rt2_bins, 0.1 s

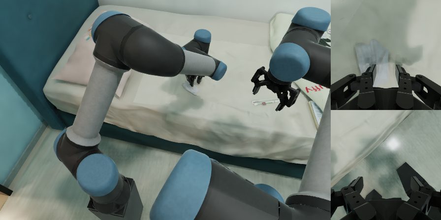R 323 -250 312, -2 -1 -100, -68 -74 2, 85. L 645 -7 32, 0 0 -100, 65 -76 0, 36. Camera -194 1 864, 59 11 -80, 19 -98 0

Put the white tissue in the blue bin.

0 128 128 128 128 128 128 0 128 128 126 128 128 128 147
